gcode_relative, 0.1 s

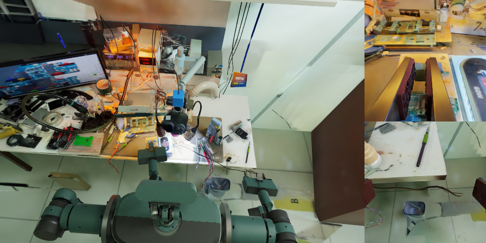R 324 -425 89, 79 -2 -61, -4 -100 -2, 86. L 468 155 89, 89 21 -42, 22 -97 -1, 8. Camera -109 -40 1261, 53 2 -85, 7 -100 2

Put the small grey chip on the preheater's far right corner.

T2 G91 G1 X-0.1 Y0.3 Z-0.8 A0.0 B0.0 C0.0 S3.1
